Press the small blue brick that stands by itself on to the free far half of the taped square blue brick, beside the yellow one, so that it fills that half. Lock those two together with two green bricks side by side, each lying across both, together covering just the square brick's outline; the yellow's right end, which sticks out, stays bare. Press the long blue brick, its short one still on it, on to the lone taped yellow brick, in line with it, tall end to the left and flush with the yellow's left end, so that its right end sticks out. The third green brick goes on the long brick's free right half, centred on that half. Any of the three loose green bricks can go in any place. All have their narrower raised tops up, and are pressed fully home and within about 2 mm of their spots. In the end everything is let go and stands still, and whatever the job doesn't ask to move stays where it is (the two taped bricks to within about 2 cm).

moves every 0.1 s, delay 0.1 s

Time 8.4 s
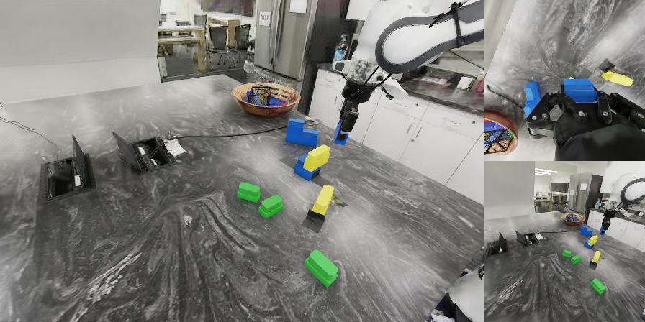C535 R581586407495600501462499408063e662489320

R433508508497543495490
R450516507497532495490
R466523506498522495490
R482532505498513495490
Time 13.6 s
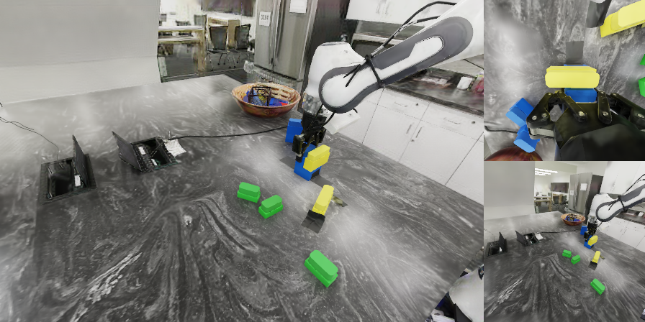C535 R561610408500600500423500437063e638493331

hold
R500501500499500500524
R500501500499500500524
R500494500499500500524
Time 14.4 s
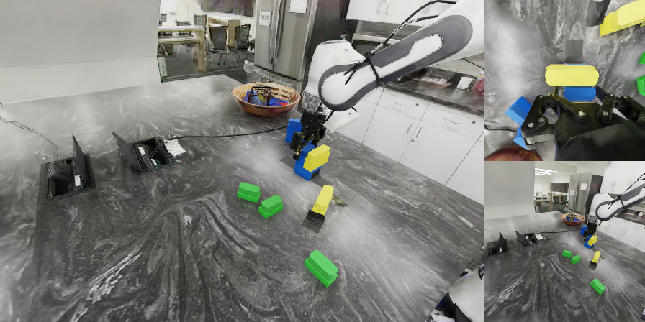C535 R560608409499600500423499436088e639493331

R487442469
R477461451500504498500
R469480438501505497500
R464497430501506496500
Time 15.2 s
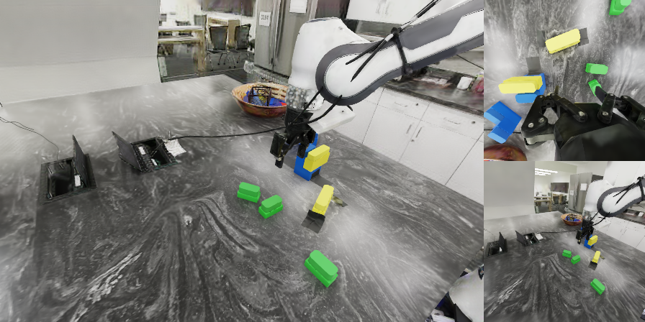C535 R539597378498600497420497440088e640492324

R471517453503506498500
R478520467503505498500
R484522478503504498500
R492519491503504498500
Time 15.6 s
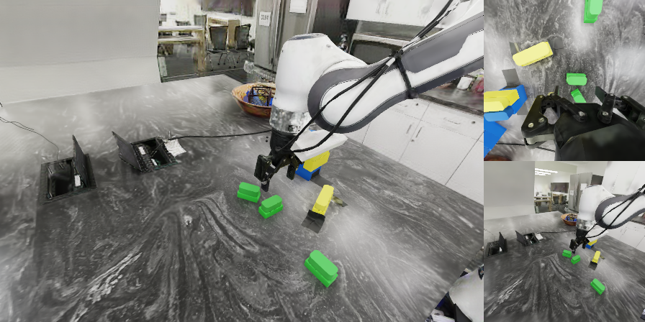C535 R530603362498600497418497443088e635493322

R497516499504503498500
R500508503504503498500
R501502503503502499500
R502498502503502499500
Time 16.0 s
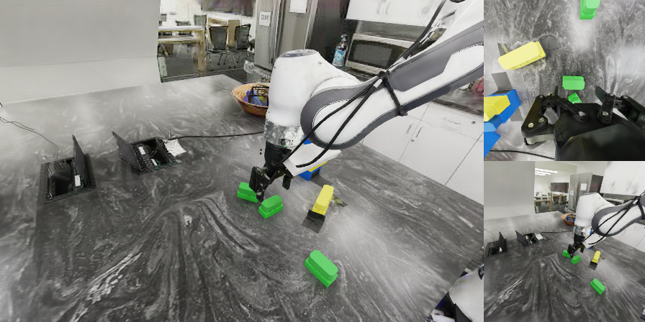C535 R528608360499600497417498444088e632494323

R502496502503502499500
R503496502503502499500
R503496502503502499500
R502496501503501499500
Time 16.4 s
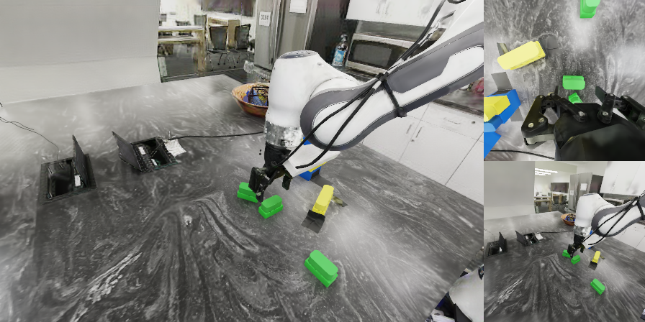C535 R528609360499600498417498445088e631494323

R502496500
R502496500
R502496501
R503497502
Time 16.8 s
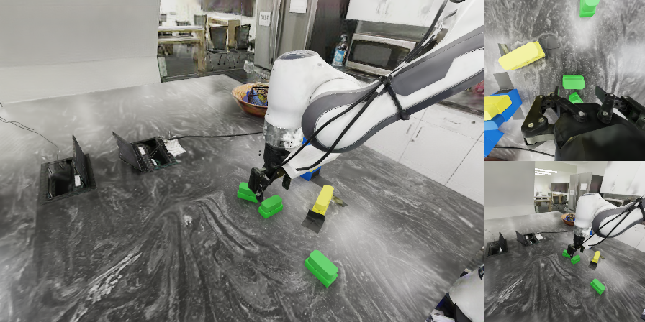C535 R527608360500600500416500445088e631494323

R503498501
R503500500
R503501499
R503501498
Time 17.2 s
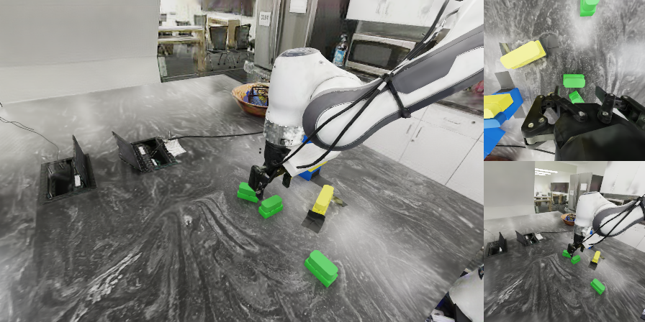C535 R528607361499600501416500445088e632494323

R503501499
R502501499
hold
hold
hold
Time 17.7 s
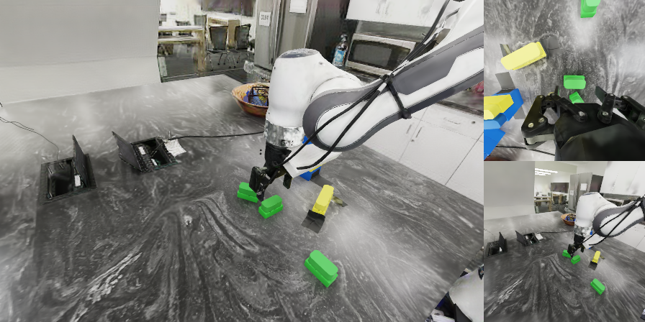C535 R528608360500600500416500445088e632494323

hold
R500506500
R500512500
R499524500
R497534501500501500500
R494537502
R492538503
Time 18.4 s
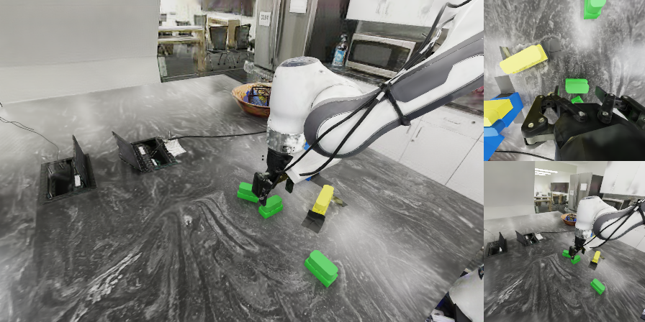C535 R530612360502600500416501445088e631494323

R491531503
R490523503
R490515503
R491509503
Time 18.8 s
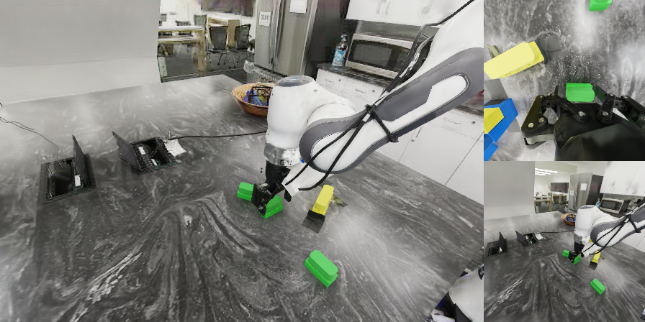C535 R530620360503600500416502445088e627496324

R491507503
R491506503
R491506502
R491506502
R493506502
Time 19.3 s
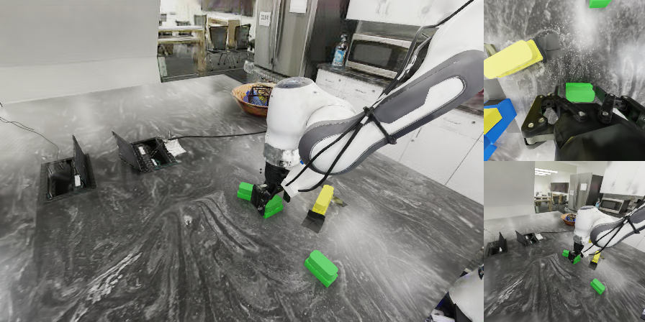C535 R530621360502600500416501445088e627496324

R494505501
R496503501
R497500500
R497499500
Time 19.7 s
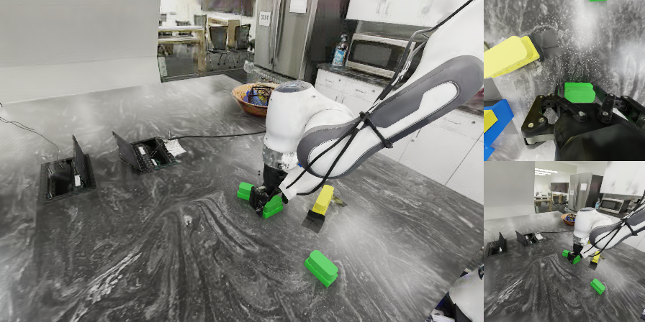C535 R529623360501600500416501446088e626497324

R498498500
R499498500
hold
hold
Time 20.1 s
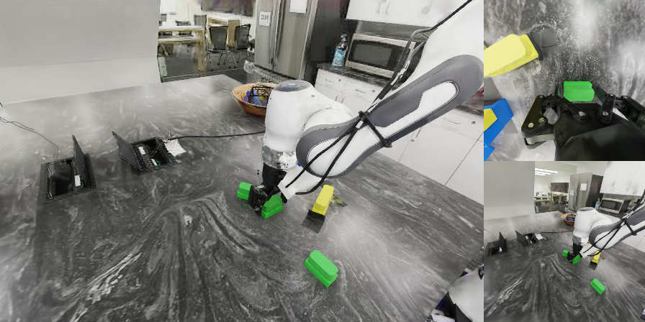C535 R528622361500600501416501446088e625497325

hold
hold
R501500499499500500460
R501500499499500500460
R501500499499500500460
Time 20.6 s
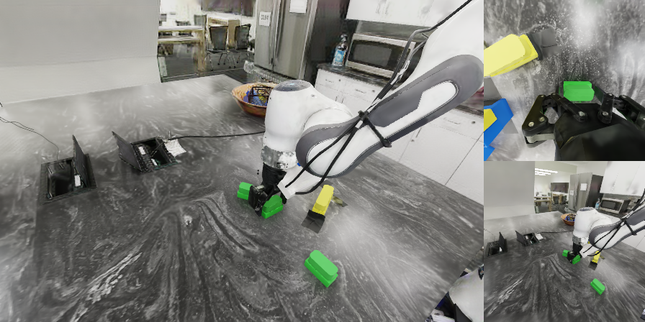C535 R528622360500600500416500446080e625497325

R501500500500499500460
R501500500500499500460
R502500500500499500460
R502493500500499500460
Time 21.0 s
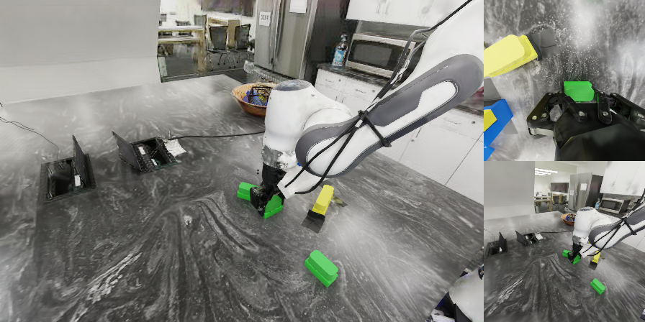C535 R528622360500600500416500446063e625497325

R502486500500499500460
R507471508500492500490
R513456515500484500490
R523449527500471500490
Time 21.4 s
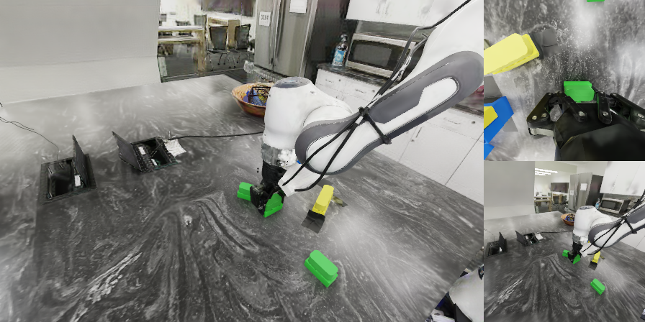C535 R528620361501600500418500443063e627496324

R531448535500461500490
R536455538500454501490
R537463538500451501490
R536469536500450501490
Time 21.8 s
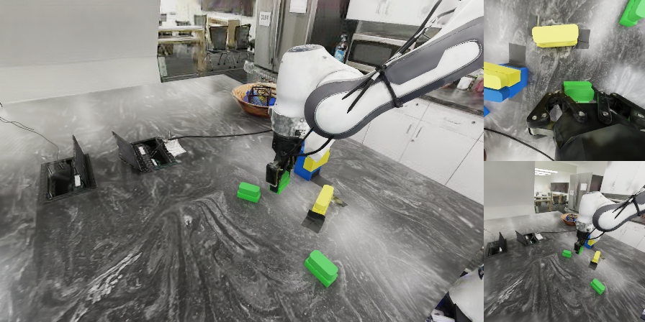C535 R535606372501600500445500416063e634493324

R535473533500450501490
R534474531500449501490
R534474531500449501490
R535472533500449501490
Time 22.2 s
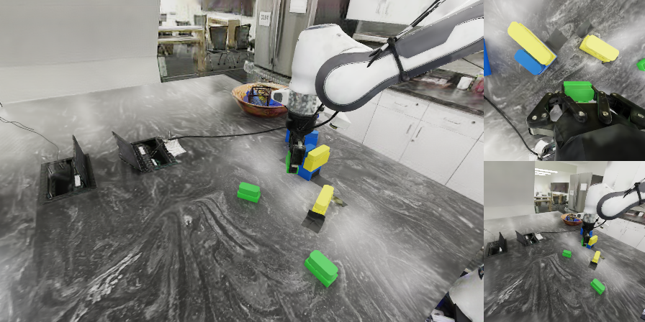C535 R545599384501600500494500400063e641491325

R535471535500449501490
R535476538500453501490
R534481539500457501490
R526498530500468501490
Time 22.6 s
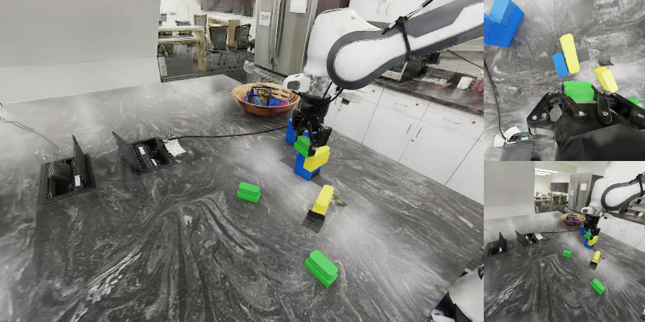C535 R555592395501600500543499410063e645490325

R518512521500478501490
R509517509500488500490
R502519503501493501490
R498514501502497501490
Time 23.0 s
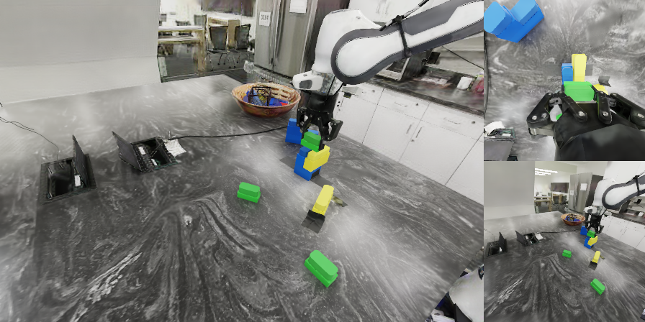C535 R562594402502600498562498422063e646491326

R497508501502498502490
R497503501502499502490
R496501502502499503490
R496501502502499503490
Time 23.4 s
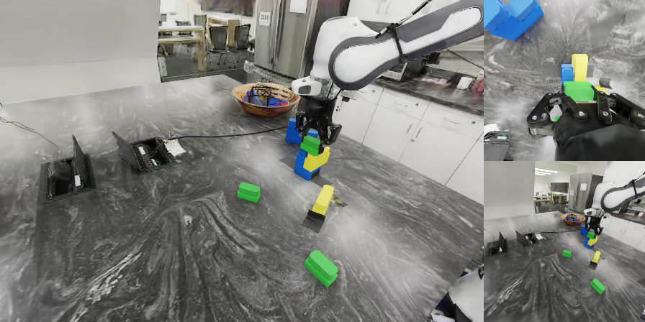C535 R562596402502600498563497422063e645491327

R496501501502499503490
R498501500
hold
hold
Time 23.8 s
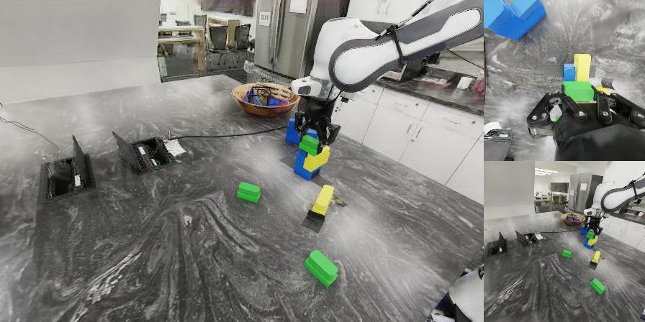C535 R561597402501600500564499423063e645491327

R500498498
R501497498
R501497498
R501498499
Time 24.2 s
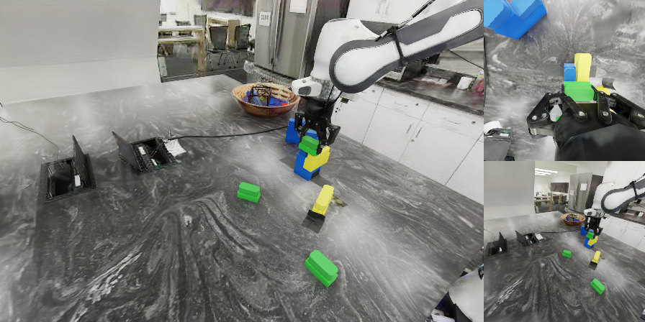C535 R561597402500600500564500423063e645491327

hold
hold
hold
hold
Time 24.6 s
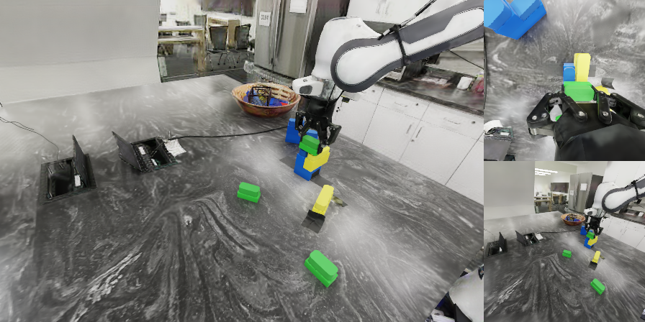C535 R561597402500600500564500423063e646491326

R500502501
R501503502500500499490
R500504502
R500505502
R500506502
R500507503
R499508503
R499508503
